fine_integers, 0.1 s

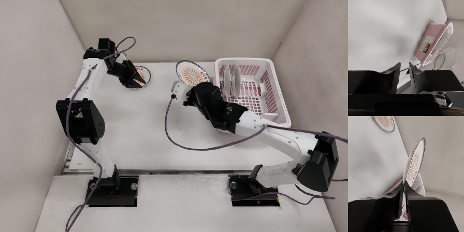R 338 -48 266, 84 35 -41, 53 -35 78, 5. L 420 192 213, 33 -54 -77, 31 -71 63, 28. Camera -104 39 843, 48 0 -88, -1 -100 -1
33798,-4848,26571,18197,15542,14695,464,41954,19245,21332,24176,5411,2795,2834

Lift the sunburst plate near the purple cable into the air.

34334,-10449,31603,21421,13973,15106,0,44836,21979,17272,22330,7868,5007,2794
